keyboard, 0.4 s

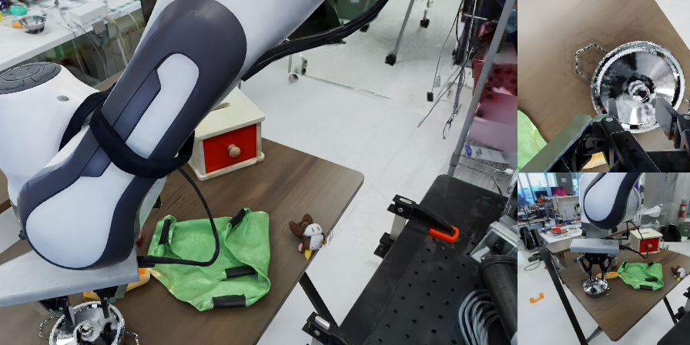R -230 551 363, -3 100 -7, -95 -5 -31, 42. Camera 610, 0 64 77, 100 0 0

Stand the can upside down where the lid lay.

> d4 r7 w39 k10 e12 j1 z12
